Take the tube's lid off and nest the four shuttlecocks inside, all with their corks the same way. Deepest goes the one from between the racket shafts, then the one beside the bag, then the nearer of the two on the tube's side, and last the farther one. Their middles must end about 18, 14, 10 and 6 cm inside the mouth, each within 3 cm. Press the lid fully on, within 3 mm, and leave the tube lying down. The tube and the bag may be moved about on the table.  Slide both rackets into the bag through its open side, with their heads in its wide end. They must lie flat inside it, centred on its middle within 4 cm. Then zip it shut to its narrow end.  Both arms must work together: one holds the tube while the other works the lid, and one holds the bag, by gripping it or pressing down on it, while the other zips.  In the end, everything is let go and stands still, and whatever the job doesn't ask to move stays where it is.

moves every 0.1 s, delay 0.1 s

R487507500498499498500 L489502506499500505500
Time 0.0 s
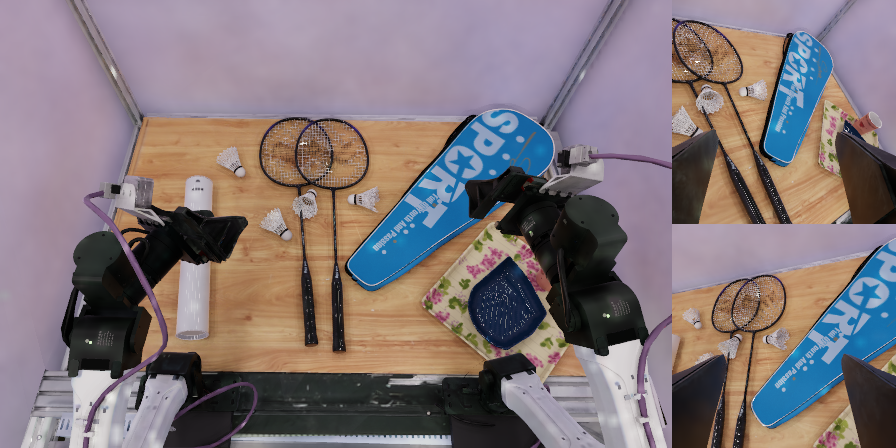C560 R563649358485518597593535508087 L454655350552506585575448458087

R473514500496498495500 L478503512499500509500
R462521500494498493500 L469504518498501514500
R476519502494502494500 L478498512500504512500
R484520505495506494500 L485492506502509514500
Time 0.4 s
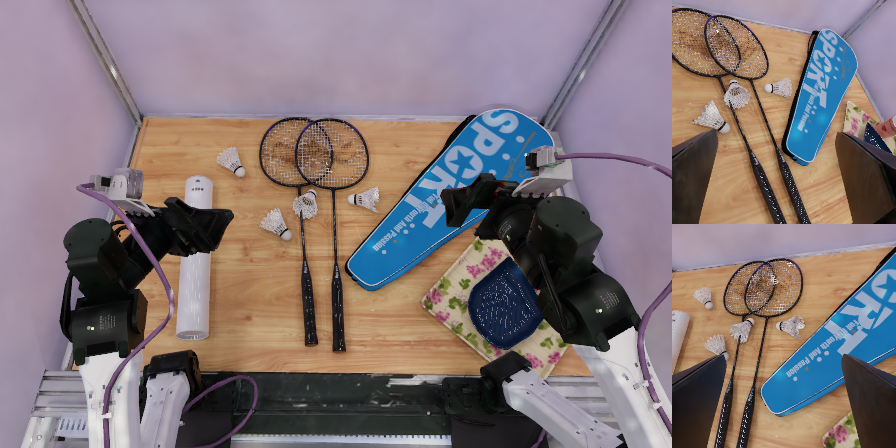C560 R549654356474524594594530518087 L443660357544516588581451468087

R485518504496508494500 L485491504504511515500
R475519502496505493500 L478490507504510517500
R478515502496504495500 L481491507504507514500
R480516504496505495500 L482495508503508515500
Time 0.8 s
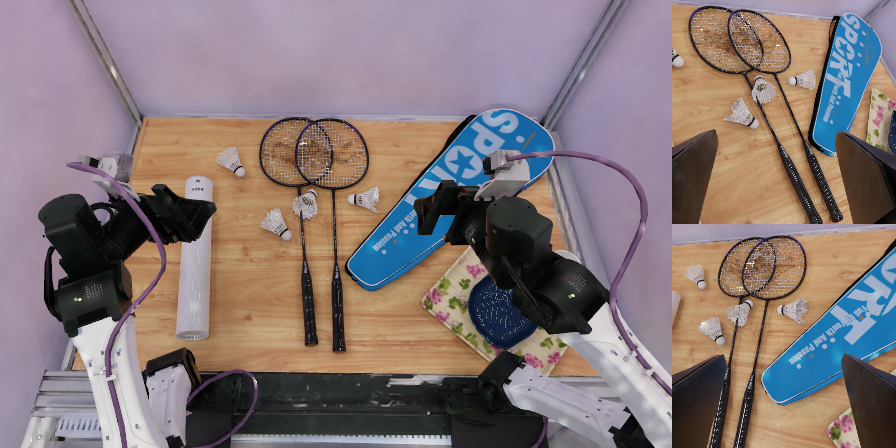C560 R542659356476530593596524517087 L437660360546521586585460465087

R479514503496505495500 L481495507503508516500
R473514501496504495500 L473492511503507518500
R478508500498503497500 L479492509503506515500
R479505501499504497500 L480496509502506514500
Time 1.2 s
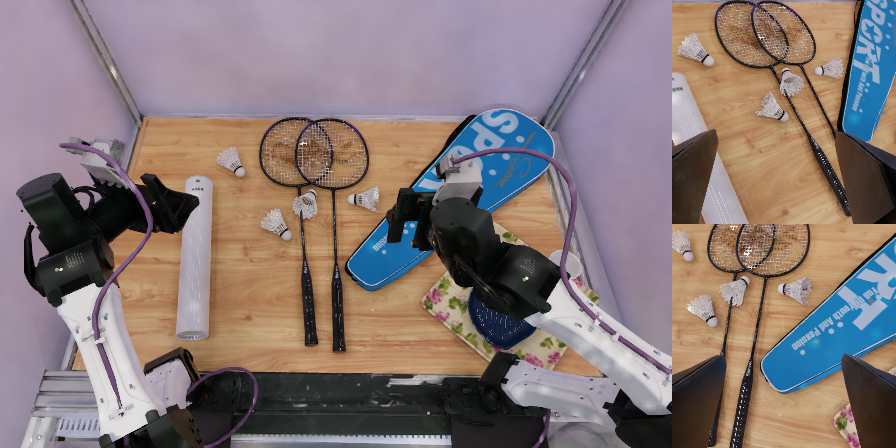C560 R532669357479539589597516516087 L429661364545528585588470463087

R477501501499504498500 L479497508502506515500
R469503501498502497500 L473492511503505517500
R475502502499503498500 L478490509504505515500
R476505501498503498500 L478494510502505514500
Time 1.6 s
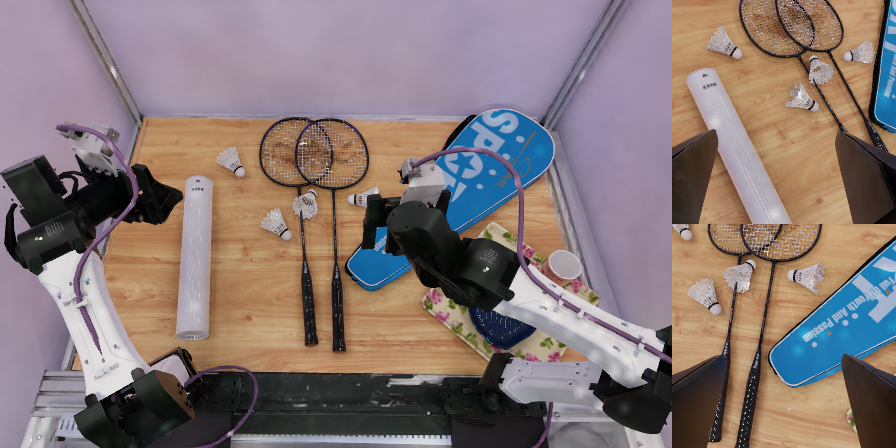C560 R520675357480546587598511518087 L420663370543537583590481461087

R475504499498503499500 L475495510502504515500
R467504500498502500500 L468493514502504517500
R475503500 L473495511502503515500
R475506500498503500500 L484495504501502511500
